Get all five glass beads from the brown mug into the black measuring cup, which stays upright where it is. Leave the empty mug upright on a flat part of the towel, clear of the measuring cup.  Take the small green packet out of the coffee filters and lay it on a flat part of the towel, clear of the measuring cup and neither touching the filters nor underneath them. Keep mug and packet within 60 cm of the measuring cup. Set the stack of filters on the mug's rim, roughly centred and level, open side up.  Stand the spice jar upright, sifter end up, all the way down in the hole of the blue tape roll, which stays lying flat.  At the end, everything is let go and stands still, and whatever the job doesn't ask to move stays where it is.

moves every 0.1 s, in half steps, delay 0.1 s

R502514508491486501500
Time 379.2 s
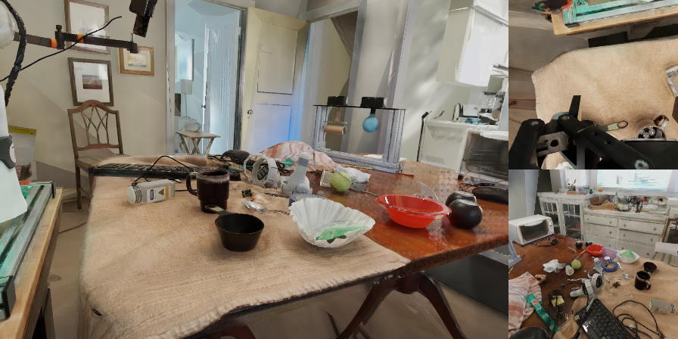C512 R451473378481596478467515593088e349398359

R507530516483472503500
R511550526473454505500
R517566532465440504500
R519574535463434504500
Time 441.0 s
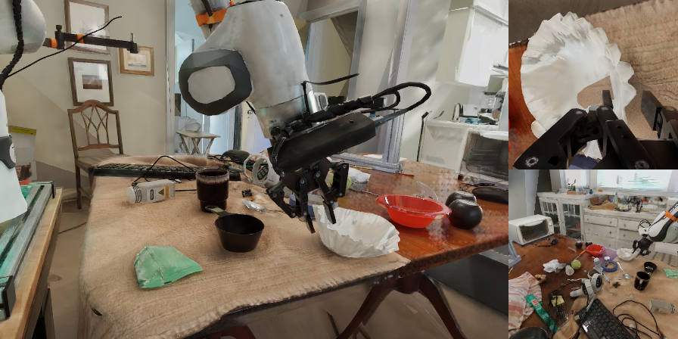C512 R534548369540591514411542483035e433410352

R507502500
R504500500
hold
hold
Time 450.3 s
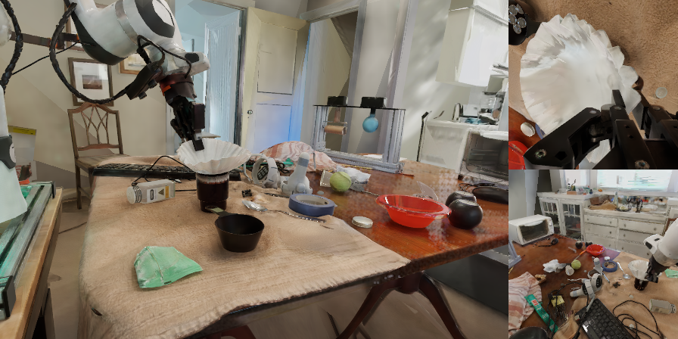C512 R469527421536591478442540571021e383389377

R500500500500500500537
R500500500500500500528
R500500500500500500520
R500500500500500500511
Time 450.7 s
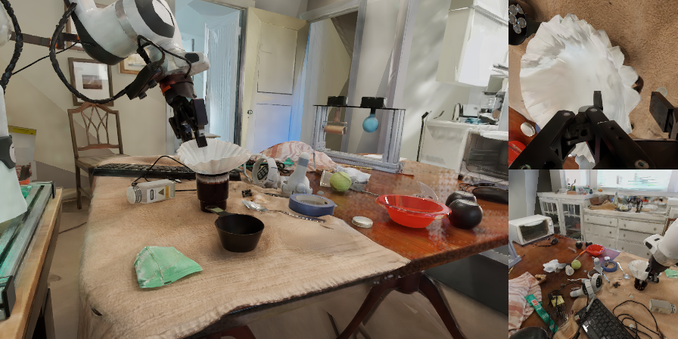C512 R469527421536591478442540571056e383389377

hold
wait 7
R493482504
R486462508
R473428509499500503500
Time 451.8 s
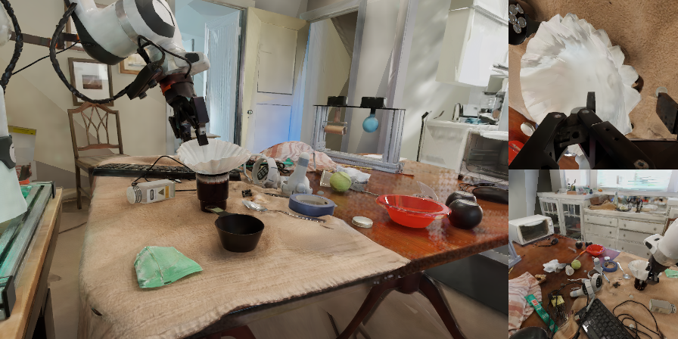C512 R469527421536591478442540571063e382389376

R460396507499500505500
R419404492497496527500
R380426474500494547500
R358494461502492562500
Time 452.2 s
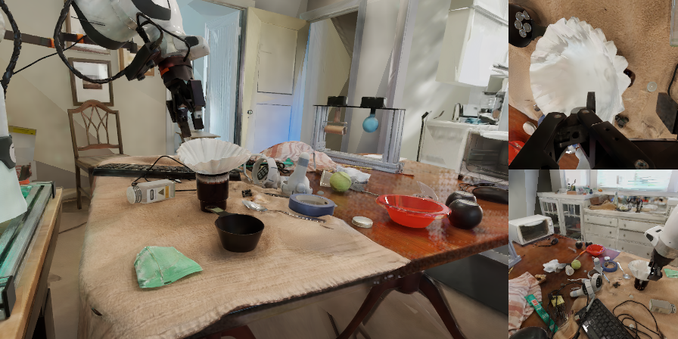C512 R464517422529593476441537572063e374390372

R353552457504490570500
R361606457505490567500
R369636459504490565500
R394630470502492555500
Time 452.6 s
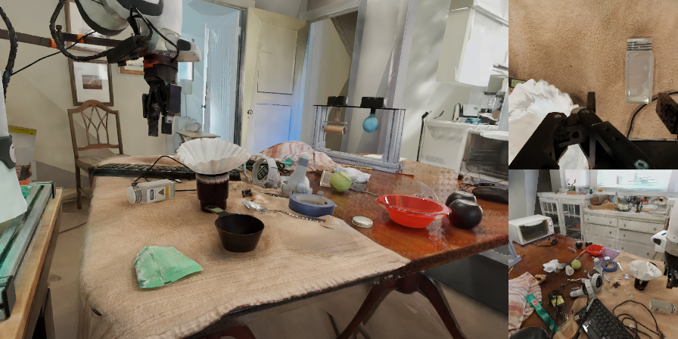C512 R446523416500597476430517570063e373390366

R420614483504494542500
R451576496505496527500
R470542504505498516500
R482518509505498509500
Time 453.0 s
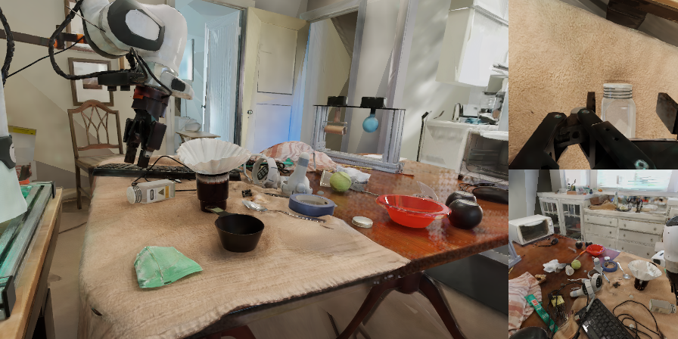C512 R435538412482595475427504568063e384389372

R488502512506498506500
R491498512507498503500
R491496512507500503500
R493498509505500504500
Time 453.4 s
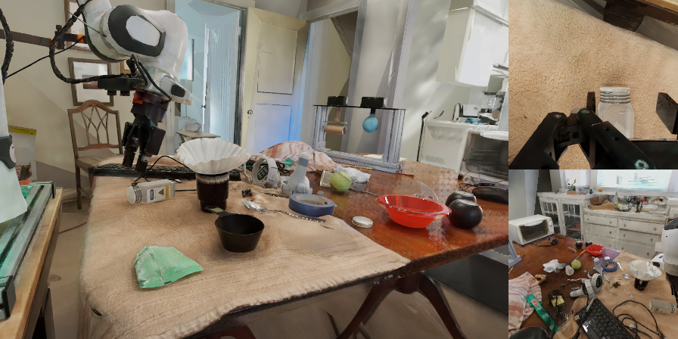C512 R434540412480595475427502568063e386389374

R495498503
R497498502
hold
hold
